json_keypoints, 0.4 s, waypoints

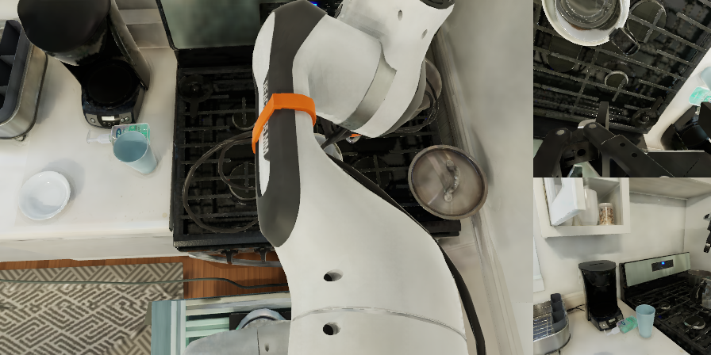R 438 -78 386, 15 28 -95, -44 88 19, 82. Camera 102 -12 971, 32 -1 -95, -3 -100 0
{"arm": {"points": [420.1, -111.9, 499.7, 460.6, -123.3, 376.2, 416.1, -33.2, 395.7]}}

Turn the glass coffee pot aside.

{"arm": {"points": [434.1, -82.7, 445.4, 475.4, -95.5, 324.3, 401.8, -39.7, 328.5]}}
